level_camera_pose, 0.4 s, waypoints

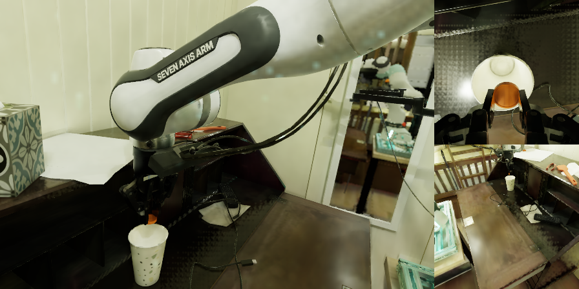R -115 331 523, 0 100 4, 61 -3 79, 30. Camera 495, 3 28 96, 99 -10 0
R471583381500600504561497579030

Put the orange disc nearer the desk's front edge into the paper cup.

R472587380497600502562500578000
